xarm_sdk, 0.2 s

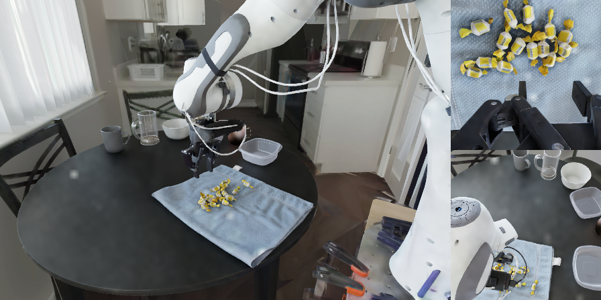R 603 13 106, -1 0 -100, 16 99 0, 54. Camera 133 572 507, 52 -75 -41, -82 -57 0
arm.set_servo_cartesian([603.5, 13.3, 106.2, -179.9, -0.5, 170.7])
arm.set_gripper_position(518)

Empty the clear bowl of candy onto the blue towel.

finish()
